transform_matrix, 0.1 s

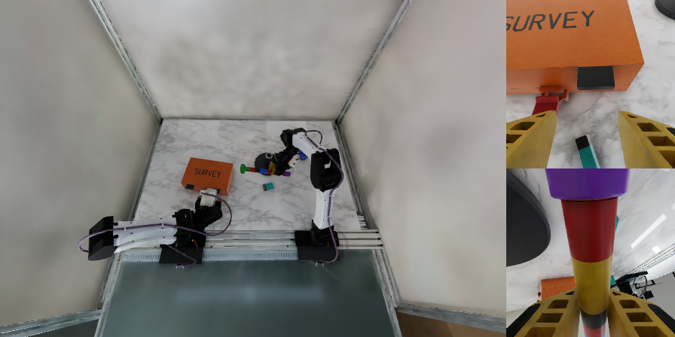R 309 -108 92, -34 53 -78, -94 -26 23, 21. L 173 185 75, 81 -12 -57, -18 -98 -6, 53. Camera -172 13 969, 50 -2 -87, -1 -100 2
right matrix: 0.081 -0.936 -0.342 0.309 -0.810 -0.262 0.525 -0.108 -0.581 0.235 -0.779 0.092; gripper: 0.021
left matrix: 0.554 -0.184 0.812 0.173 -0.150 -0.981 -0.120 0.185 0.819 -0.055 -0.571 0.075; gripper: 0.053

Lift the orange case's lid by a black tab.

right matrix: 0.046 -0.926 -0.374 0.307 -0.765 -0.273 0.583 -0.101 -0.643 0.259 -0.721 0.102; gripper: 0.000
left matrix: 0.518 -0.167 0.839 0.180 -0.076 -0.986 -0.149 0.174 0.852 0.014 -0.523 0.094; gripper: 0.054
